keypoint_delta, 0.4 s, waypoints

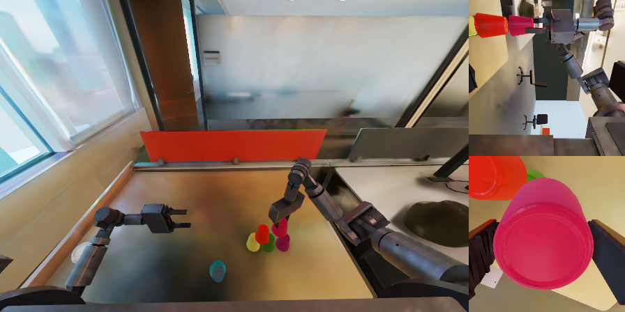R 234 696 419, 0 100 0, 86 0 51, 58. L -217 626 391, 100 1 1, 1 -100 -1, 96. Base. Camera 933, 0 58 82, 100 0 0

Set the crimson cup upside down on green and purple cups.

R502551498506500504493500496 L494500500500500501500500500 B500500500
